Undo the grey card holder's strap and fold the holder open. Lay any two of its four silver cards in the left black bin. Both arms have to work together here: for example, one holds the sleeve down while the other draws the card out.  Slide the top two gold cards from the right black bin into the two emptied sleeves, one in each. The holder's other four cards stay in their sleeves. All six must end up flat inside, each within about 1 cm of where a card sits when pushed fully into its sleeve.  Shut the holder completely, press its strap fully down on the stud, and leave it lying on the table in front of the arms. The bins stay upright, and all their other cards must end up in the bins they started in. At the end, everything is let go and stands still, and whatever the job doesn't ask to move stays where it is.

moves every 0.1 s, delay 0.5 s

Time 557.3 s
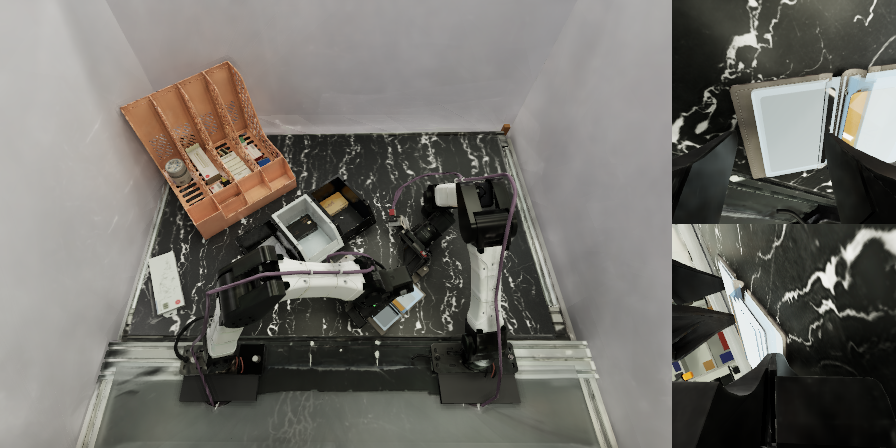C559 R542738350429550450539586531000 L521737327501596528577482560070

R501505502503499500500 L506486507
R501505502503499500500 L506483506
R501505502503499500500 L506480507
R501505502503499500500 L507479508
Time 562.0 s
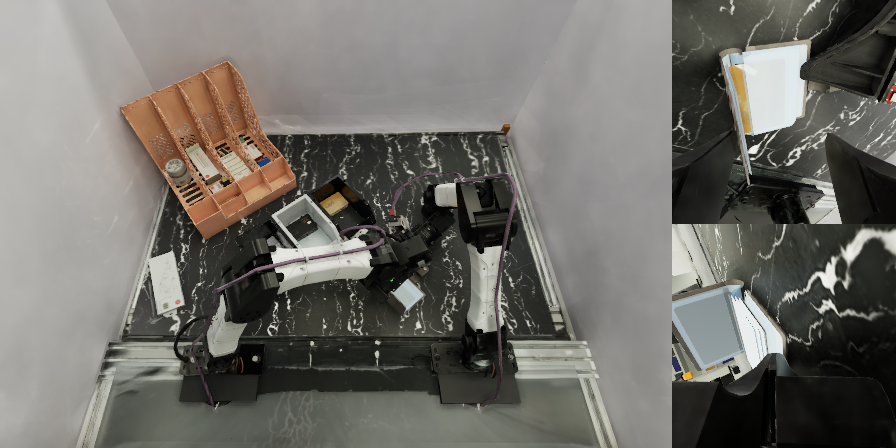C559 R542738350429550450539586531000 L535719339513592537571465562071

R501505502503499500500 L477509484494502511500
R501505502503499500500 L480507488496502509500
R501505502503499500500 L483506493497501507500
R501505502503499500500 L488504496499501505500
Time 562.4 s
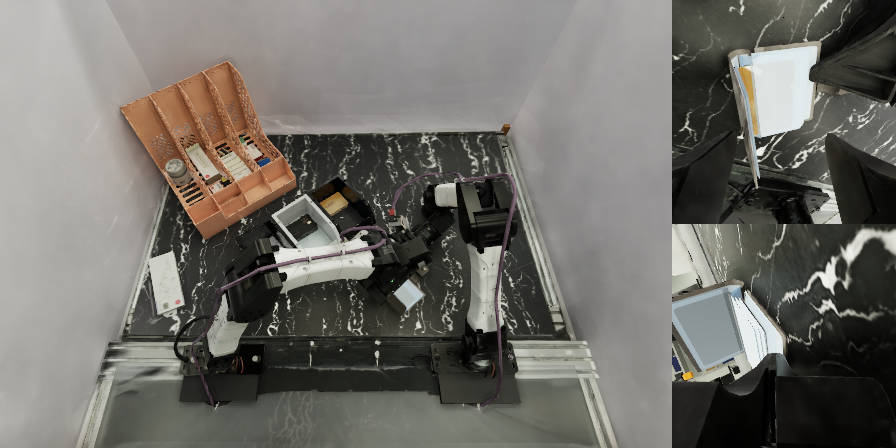C559 R542738350429550450539586531000 L534722337509594533572471563071

R501505502503499500500 L494501499
R501505502503499500500 L498498501
R501505502503499500500 L500498502
R501505502503499500500 L501498502
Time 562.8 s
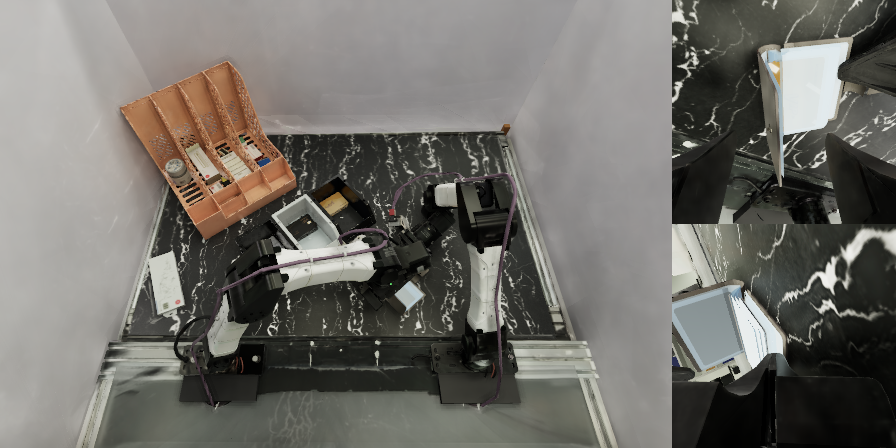C559 R542738350429550450539586531000 L530724333503596529575479563071

R501505502503499500500 L501498502
R501505502503499500500 L502497502
R501505502503499500500 L502497502
R501505502503499500500 L501497502
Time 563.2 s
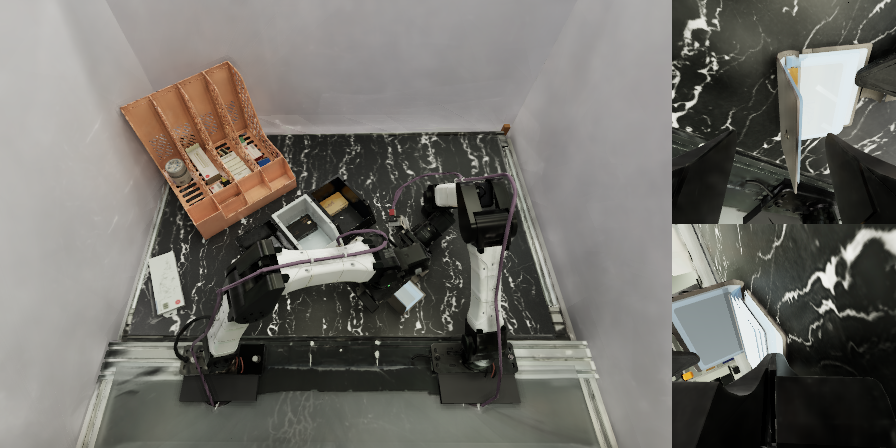C559 R542738350429550450539586531000 L528725333501596528576482562071

R501505502503499500500 L501497502
R501505502503499500500 L501497502
R501505502503499500500 L501497501
R501505502503499500500 L501498501
R501505502503499500500 L501498501
R501505502503499500500 L501498500
R501505502503499500500 L499494499504500495500
R501505502503499500500 L498491497507500490500
R501505502503499500500 L497487496511500485500
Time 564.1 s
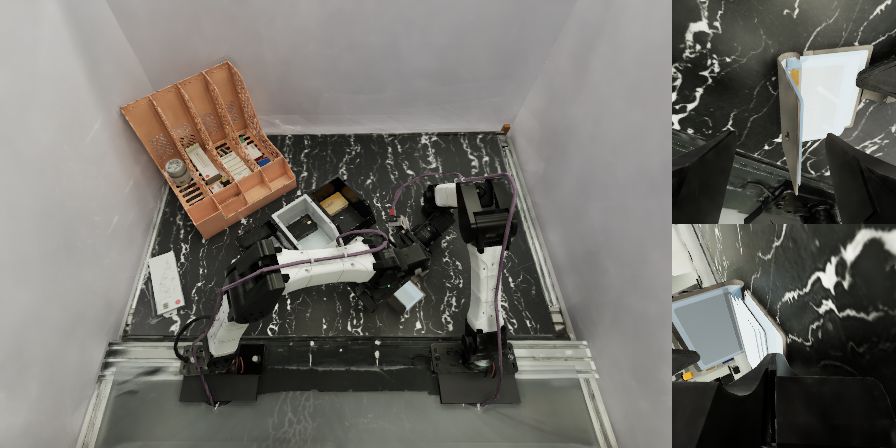C559 R542738350429550450539586531000 L528725333500596528576481562071

R501505502503499500500 L502481498513499481500
R501505502503499500500 L507480501515498479500
R501505502503499500500 L510482503515498478500
R501505502503499500500 L512488505511497483460
R501505502503499500500 L514491507507497487460
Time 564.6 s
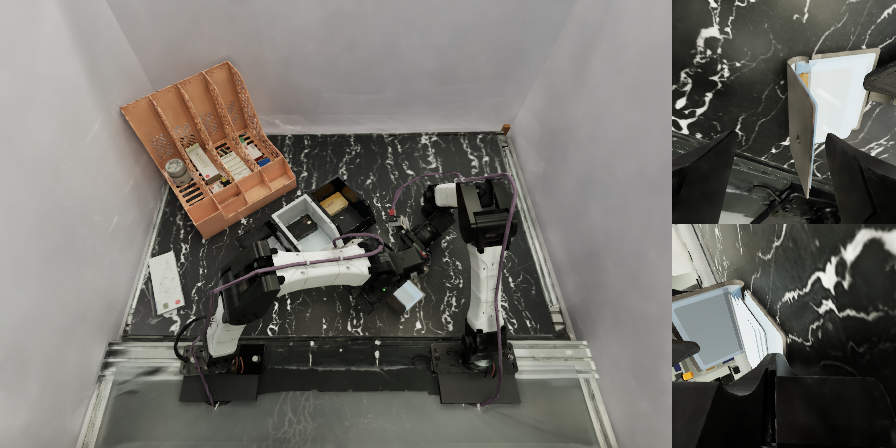C559 R542738350429550450539586531000 L524725331503595532577478560071

R501505502503499500500 L516492509504497491460
R501505502503499500500 L513496507502497494468
R501505502503499500500 L509498505501497495472
R501505502503499500500 L508499505501497496488
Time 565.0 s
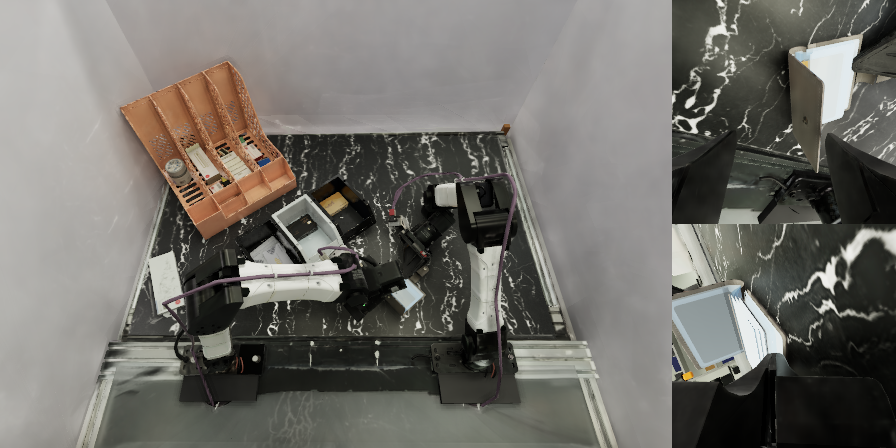C559 R542738350429550450539586531000 L521721329517589543573459554060

R501505502503499500500 L508500504500498497500
R501505502503499500500 L505502503
R501505502503499500500 L505507503
R501505502503499500500 L507512504
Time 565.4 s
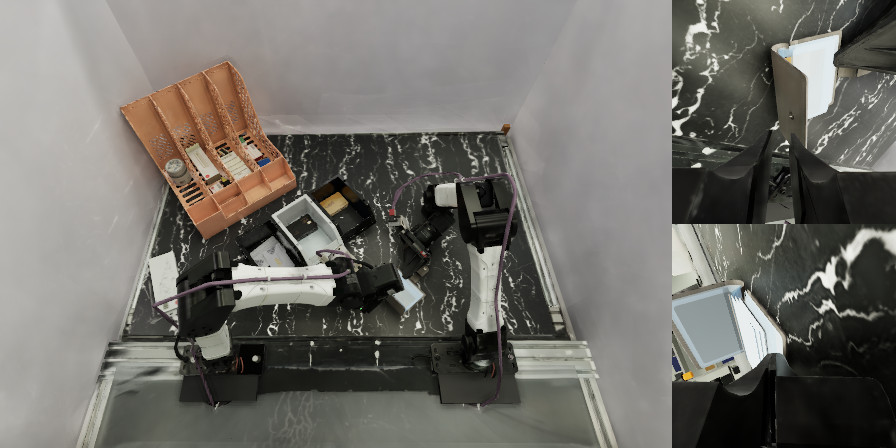C559 R542738350429550450539586531000 L524719330522586546570453554000

R501505502503499500500 L508516505
R501505502503499500500 L508518506
R501505502503499500500 L510514509
R501505502503499500500 L513510512
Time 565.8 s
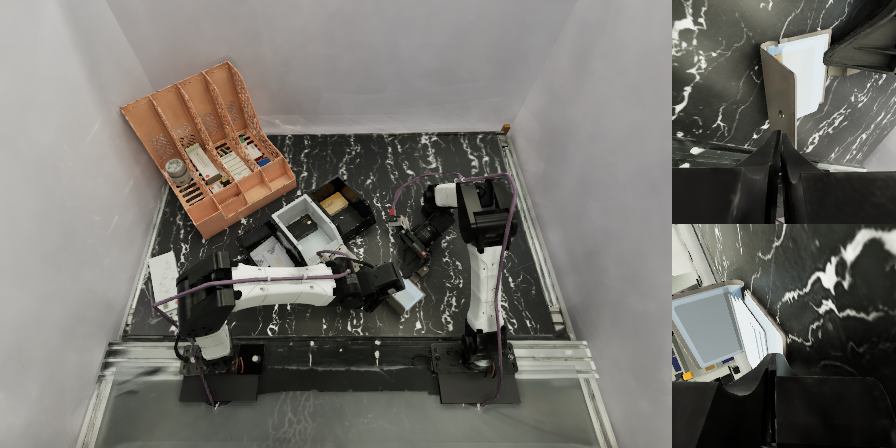C559 R542738350429550450539586531000 L526719331524585547568451554000

R501505502503499500500 L515507513
R501505502503499500500 L517501513
R501505502503499500500 L516498511
R501505502503499500500 L512498508
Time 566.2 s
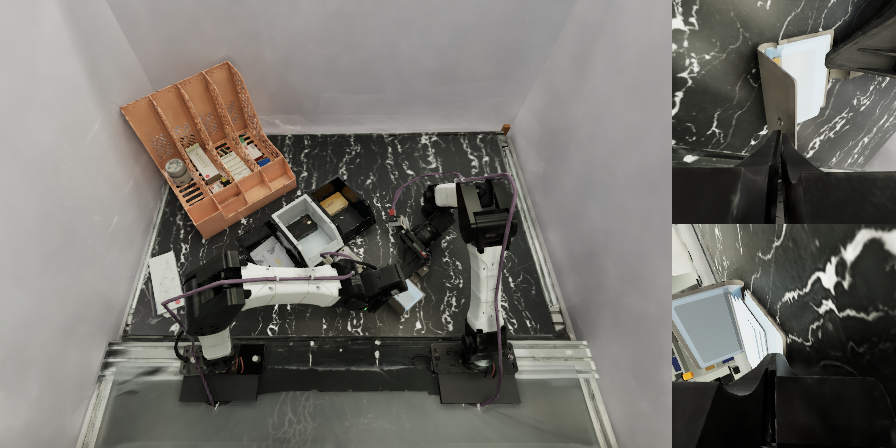C559 R542738350429550450539586531000 L528723332523585547568451555000

R501505502503498500500 L511500507
R501505502503498500500 L511501507
R501505502503498500500 L512502508
R500505502503498500500 L512503508
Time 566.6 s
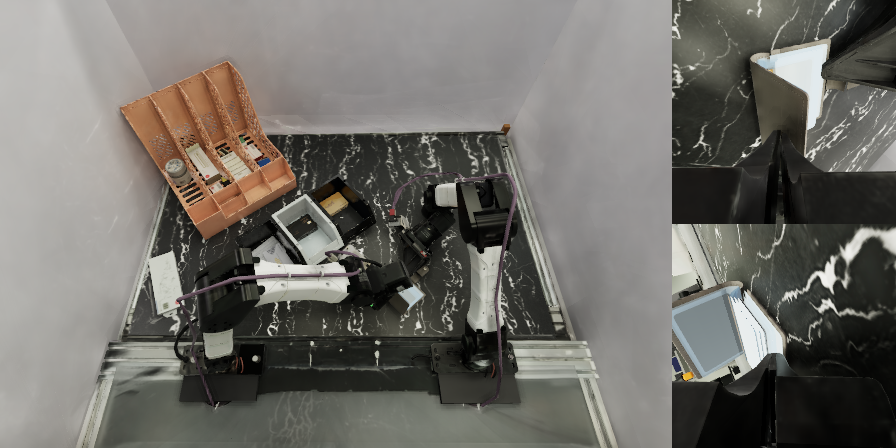C559 R542738350429550450540586531000 L531724335522585547567451556000

R500505501503498500500 L509503506
R500505501503498500500 L507503504
R500505501503498500500 L505502502
R500505501503498500500 L505502502
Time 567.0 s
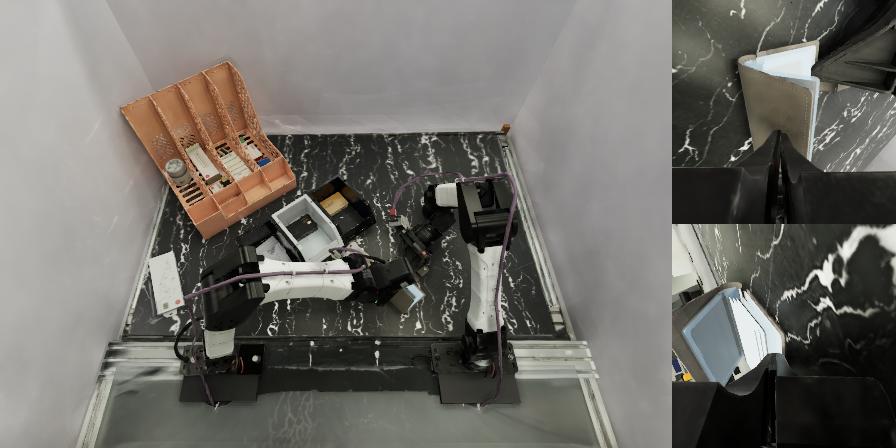C559 R542738350429550450540586531000 L533724337523585548567451556000

R500505501503498500500 L505502502
R500505501503498500500 L504502502
R500505501503498500500 L504502501
R499505501503498500500 L502502500
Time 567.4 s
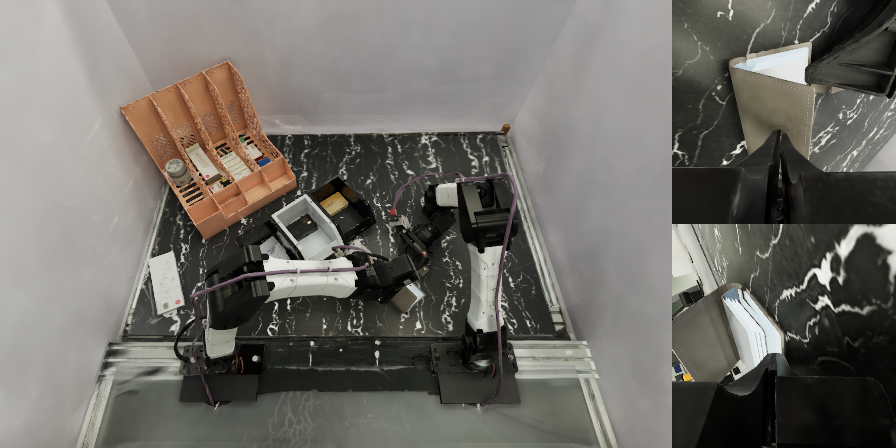C559 R542739350429550451540586531000 L534724338523585548567451556000

R499505501503498500500 L501502499
R499505501503498500500 L500501498
R499505501503498500500 L500501498
R499505501503498500500 L500501498
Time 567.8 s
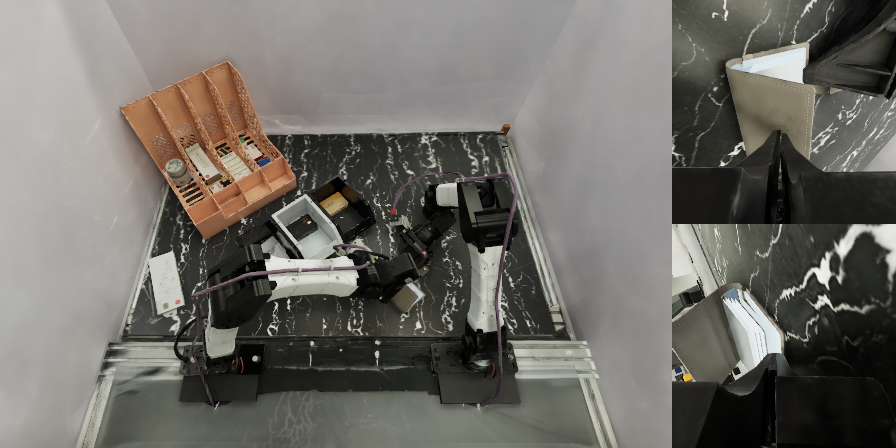C559 R543739350429550451540586531000 L535725338523585547568451555000

R499505501503498500500 L500501498
R499505501503498500500 L499501498
R499505501503498500500
R499505501503498500500
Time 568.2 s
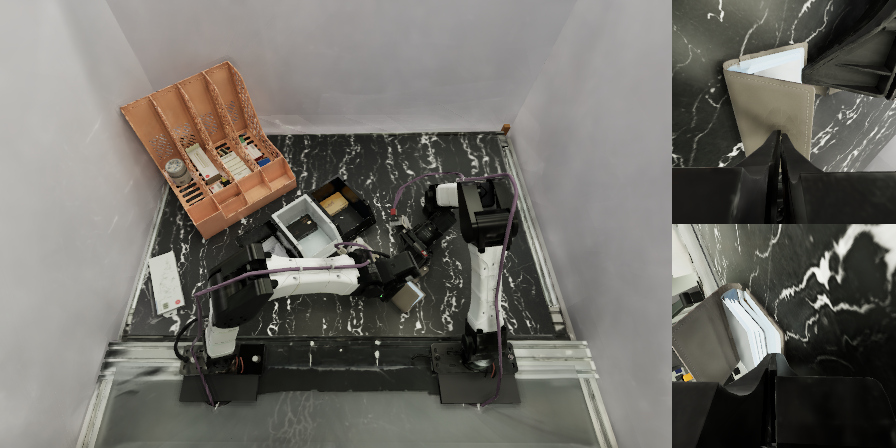C559 R543739350429550451540586531000 L535725338523586546568452555000

R499505501503498500500
R499505501503498500500
R500501501503498500500
R500498501503498500500
R503496504503498500500
R505495508503498500500
R513488512503498500500 L502502502
R519482517504498500500 L504503505
R522479518504498500538 L507506507
R522475516502499500538 L511507509
R521472510498499500531 L511508510
R522480510502498499500 L509508510502499498500
R517482506 L506504508502499497500
R516481501 L504503507502499497500
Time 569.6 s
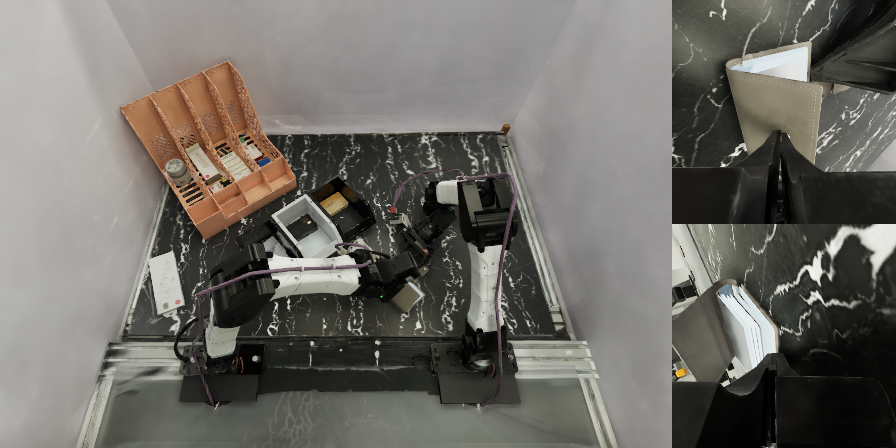C559 R546737354431553450539585535020 L536727338522587545569454555000

R515480500497500500500 L501504505
R515479500497500500500 L499507504
R511479499496501501500 L497507503
R510478498495501501500 L496507503
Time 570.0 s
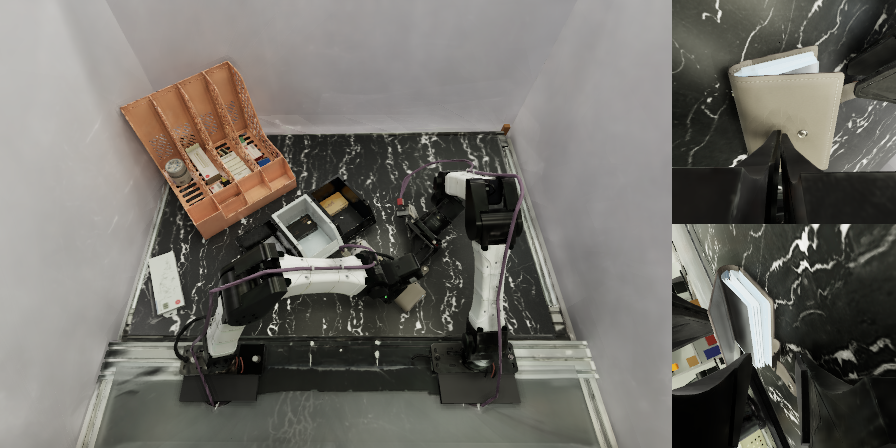C559 R551735357433556451540583539036 L538731339522587545569454555000

R509478496495502501500 L496507503
R510477496494502501500 L495509502
R509477496494502501500 L495508502
R508477496494502502500 L495506502
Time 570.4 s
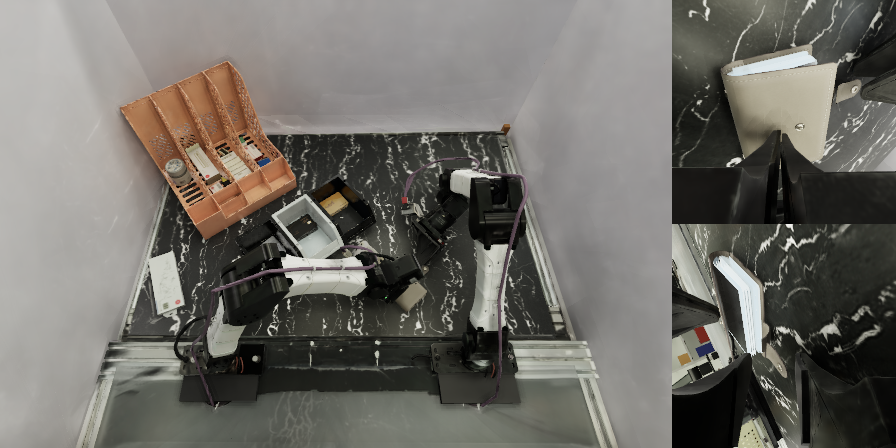C559 R555735358435558451540581542037 L539731340524586546568452555000

R506476496494503502500 L496505502
R503476495494503502500 L496505502
R502476495494503502500 L496504502
R501477495494503502500 L496504502
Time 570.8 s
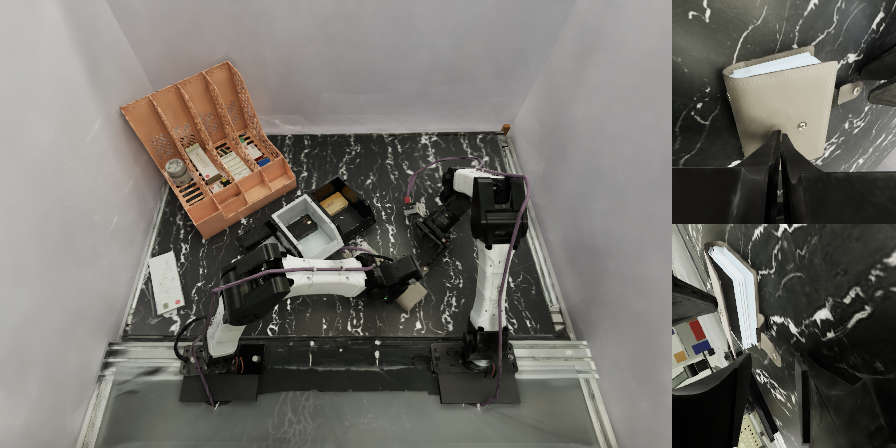C559 R557735359436559450540581544037 L539732340525585546568451555000

R501476495494504502500 L496503502
R500476496494504502500 L496503502
R500477495494504502500 L496502502
R498478495494503502500 L496503502
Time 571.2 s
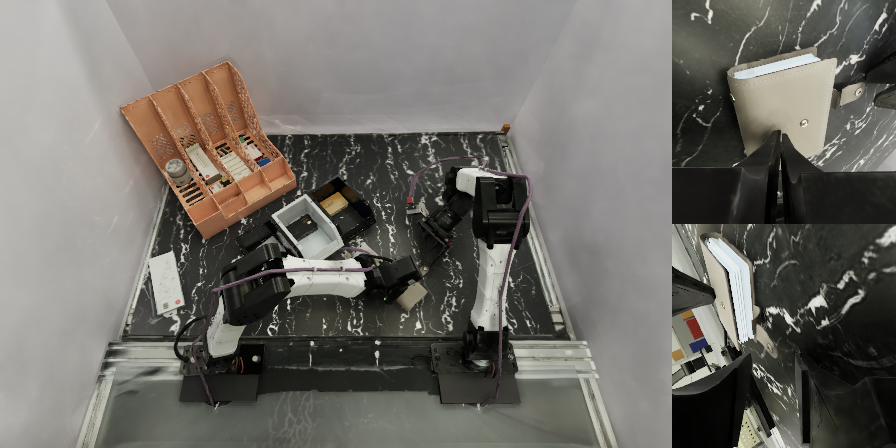C559 R558735359436559450540580544037 L539733340525585546567451555000

R497481493494502502500 L496503502
R496483494495502502500 L496502502
R496487496497502502500 L496502502
R496490499 L496502502
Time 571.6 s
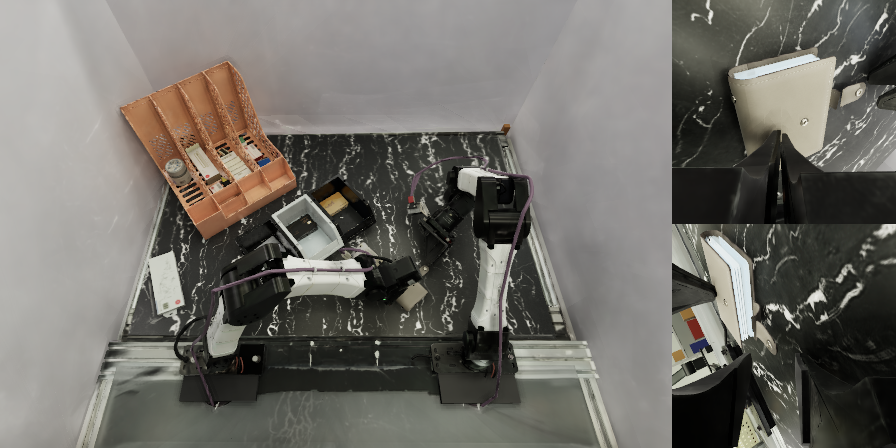C559 R560735359436559451540581543037 L539733340525585546567451555000

R498494501 L496502502
R499498501 L496502502
L496502502
R500502501 L496502502
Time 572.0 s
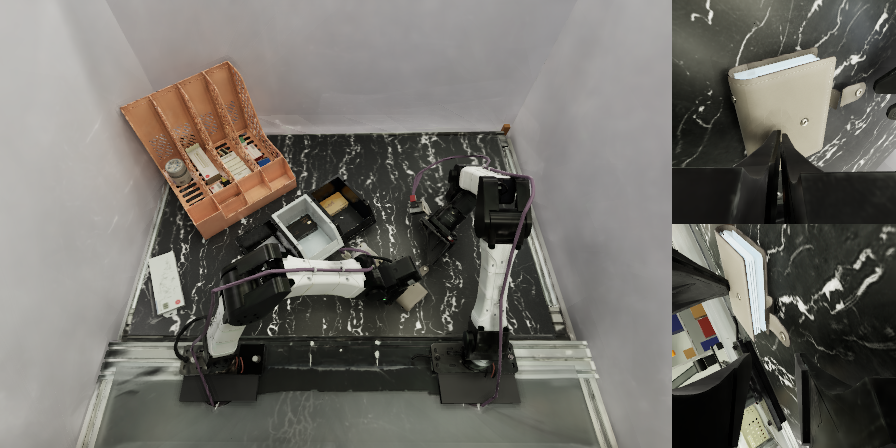C559 R559731357435555448540583538037 L539733340525585546567451555000

R500502501 L496502502
R500502501 L496502502
R500502501 L496502502
R500502501 L496502502
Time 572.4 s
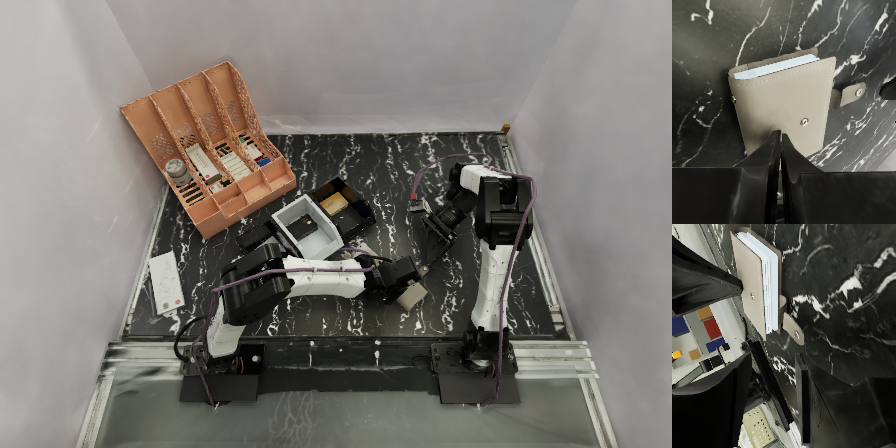C559 R559729357434554449539584538037 L539733340525585546567451555000

R500502501 L496502502
R500502501 L496503502
R500502501 L496502502
R500502501 L496503502
R500502501 L496504502
R500502501 L496505502
L497505502
L497505502
L496505502
L497505502
L497505502
L497505502
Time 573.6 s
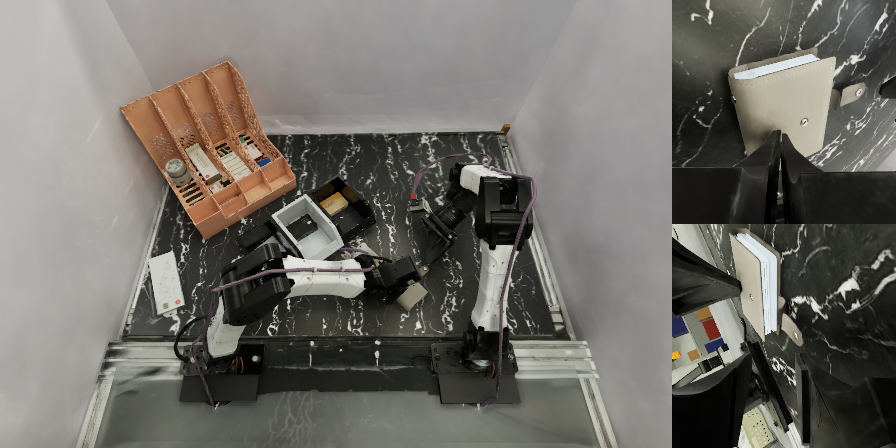C559 R559729357434555449539583538037 L539733340525585546567450555000

L497505502
L496505502
L497505502
L496505502
L496505502
L496505502
L496505502
L497505502
R500506497500497500500 L497505502
R499511496500495500500 L497505502
R498515495500495500500 L497505502
R498518494499496500500 L496505502
R496517492499496500500 L497505502
R496516489498497500500 L496505502
R494512486498497500500 L496505502
R492510483497498500500 L496505502
R491507483497498499500 L497505502
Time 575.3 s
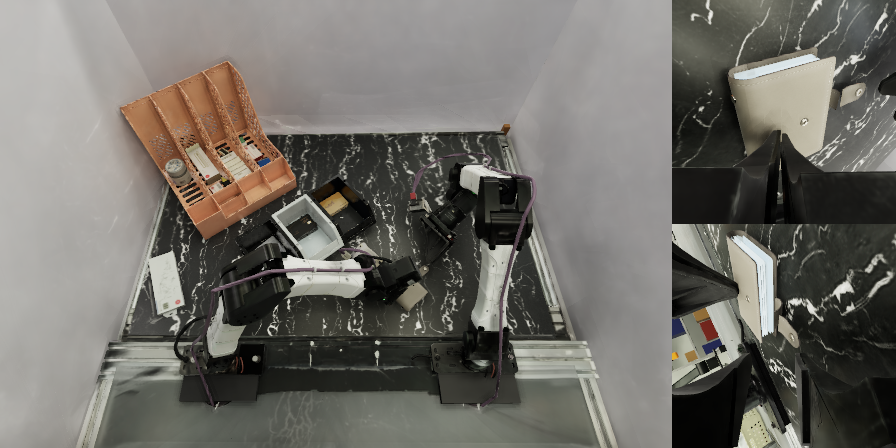C559 R558731358434556450539583540037 L539733340525585546567450555000

R490504484 L497505502
R490499486 L496505502
R490494488 L496505502
R489488489 L496505502
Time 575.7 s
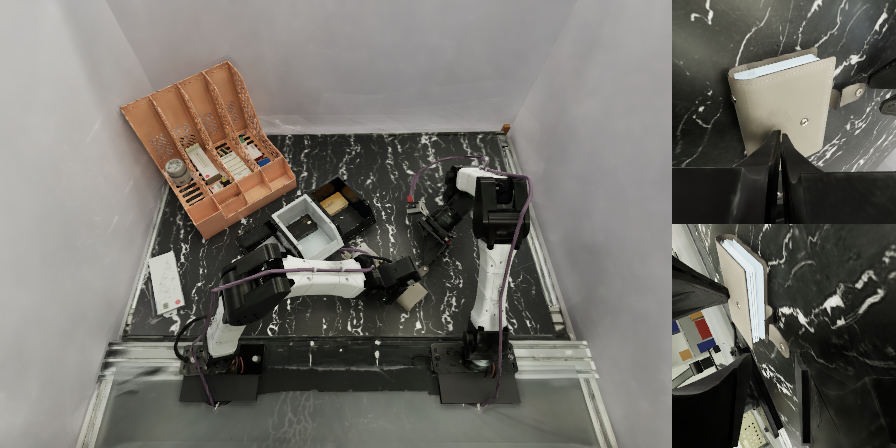C559 R557734356435556448539583541037 L539733340525585546567450555000

R488483488 L497505502
R486479485 L497505502
R484477483 L496505502
R481479480 L497505502
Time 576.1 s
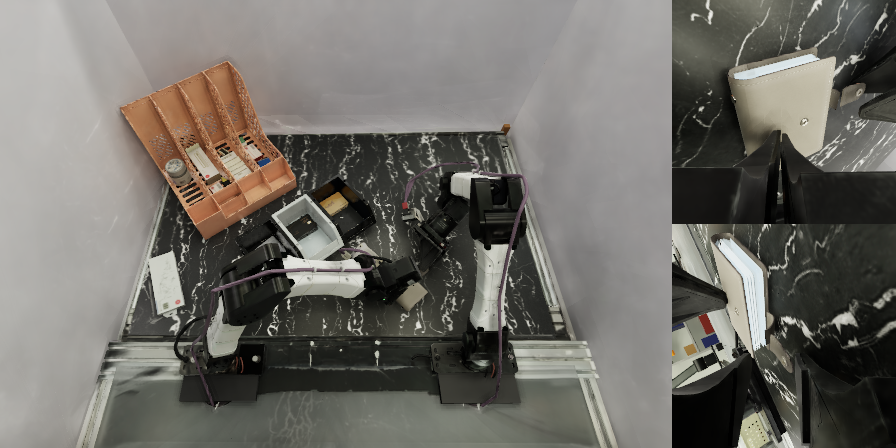C559 R555735353437556446539583540037 L539733340525585546567450555000

R480480478498501502500 L496505502
R484485481497502502500 L497505502
R484489482497502502500 L497505502
R484492483497502502500 L497505501
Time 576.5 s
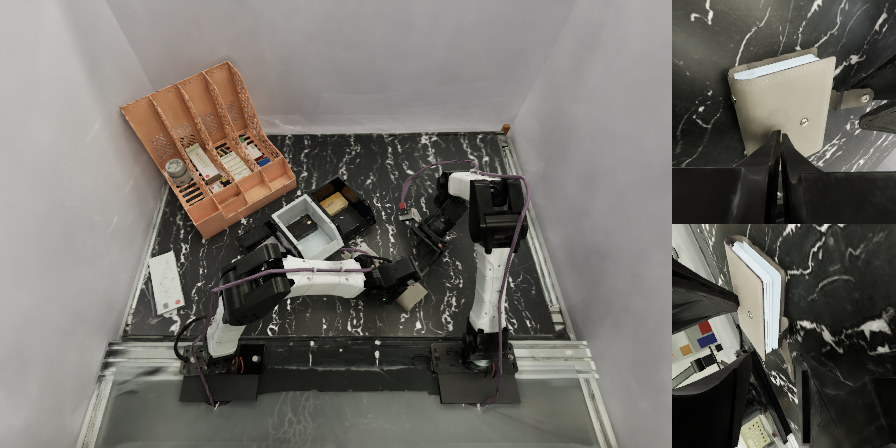C559 R552731352437557447539582542037 L539733340525585546567450555000

R487495485497502501500 L497505501
R487496485 L497505501
R488497486 L497505501
R487497485498501502500 L497505501
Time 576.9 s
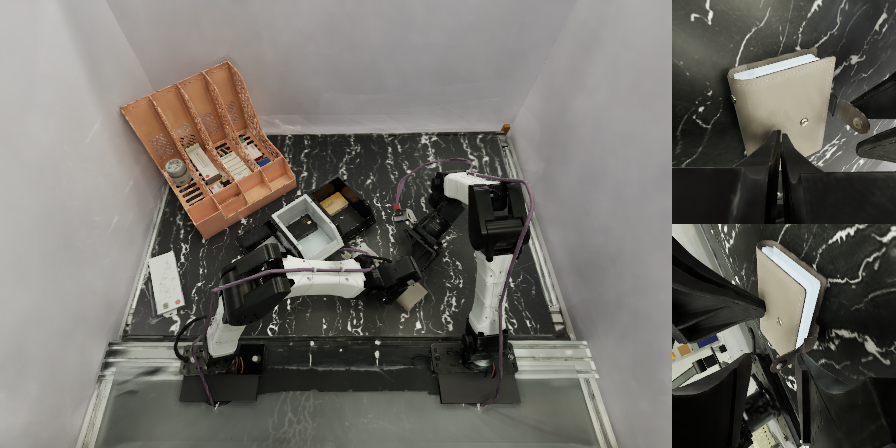C559 R548727348437557447539582542037 L539733340525585546567450555000

R486498484497501503500 L497505501
R486500484497501503500 L497504501
R487499485496502503500 L497505501
R489500487497502503500 L497505501
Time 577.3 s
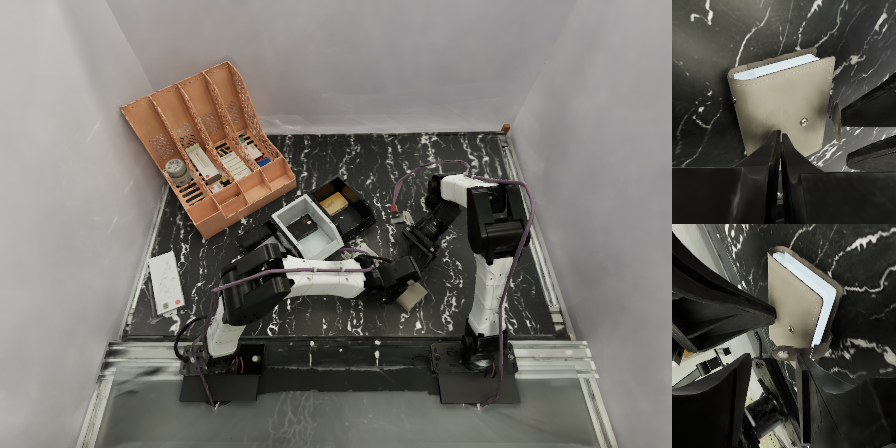C559 R546727346438558448540581543037 L539733340525585546567450555000

R491501490 L497505501
R494501492 L497505501
R495500493 L497505501
R496499494 L497505501
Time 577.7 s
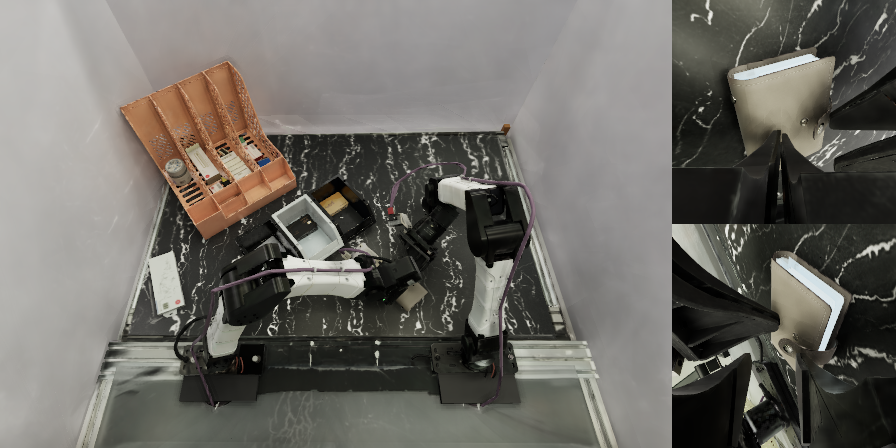C559 R543728344438557447540582541037 L539733340525585546567450555000

R497498494 L497505501
R497498494 L497505501
R497497494 L497505501
R497497495 L497505501
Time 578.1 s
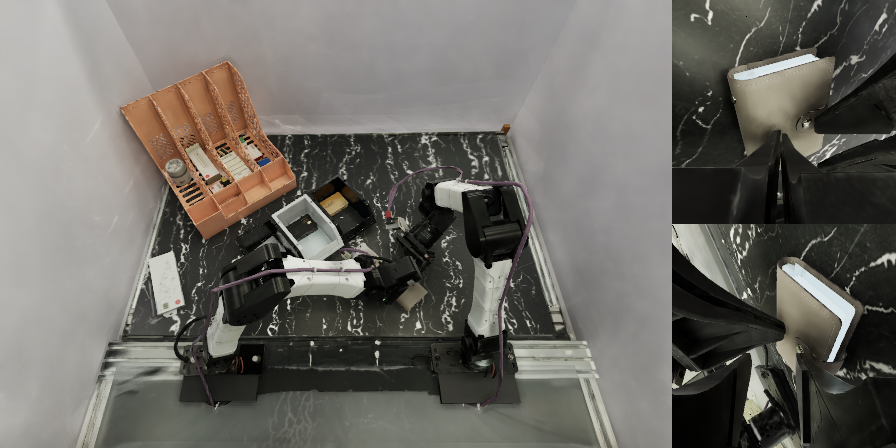C559 R542729343437556447540583540037 L539733340525585546567450555000

R498498497 L497505501
R499500498 L497505501
L497505501
L497505501
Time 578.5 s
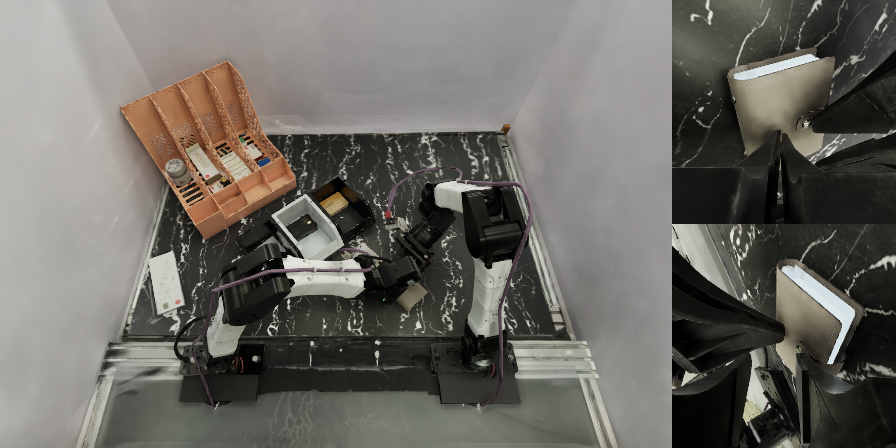C559 R542728342436556447539583540037 L539733340525585546567450555000

L497505501
L497505501
R500502500 L497505501
R500505500 L497505501
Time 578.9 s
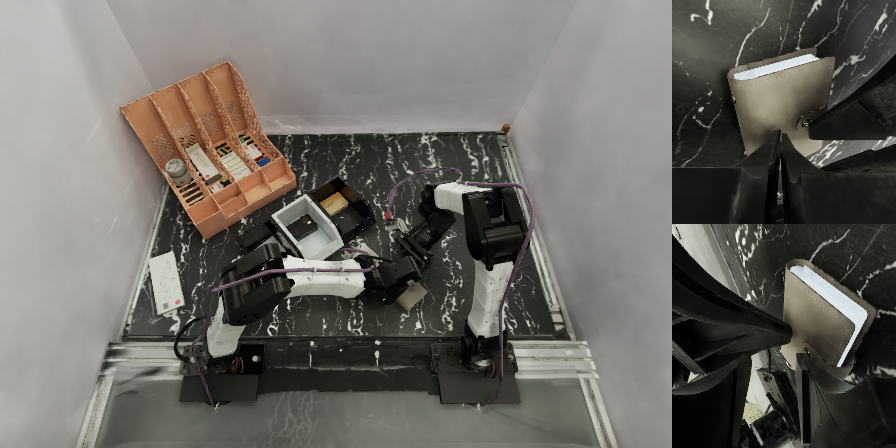C559 R541728341435555447539583540037 L539733340525585546567450555000

R500507500 L497505501
R500508499 L497505501
R500507499 L497504501
R500506499 L497505501
R500506499 L497505501
R500506499 L497505501
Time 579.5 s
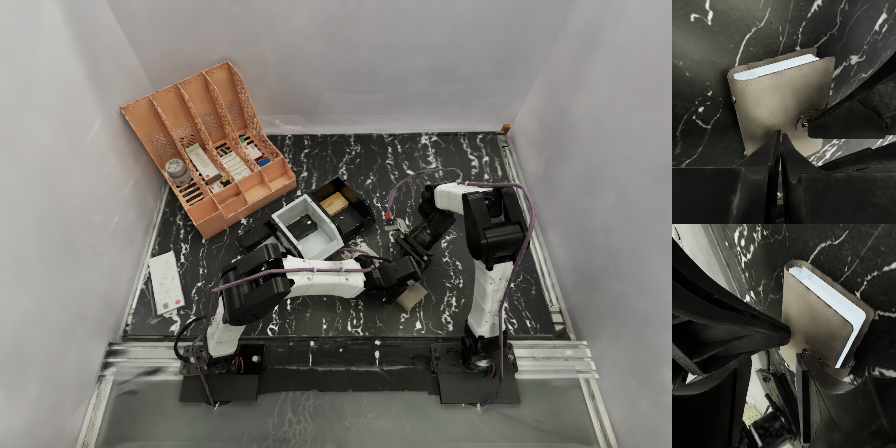C559 R541728341435556448538583540037 L539733340525585546567450555000

R500506499 L497505501
R500506499 L497505501
R500506499 L497505501
R500506499 L497505501
R500505499 L497505501
R500505499 L497505501
R500505499 L497505501
R500505499 L497504501
R500505499 L497504501
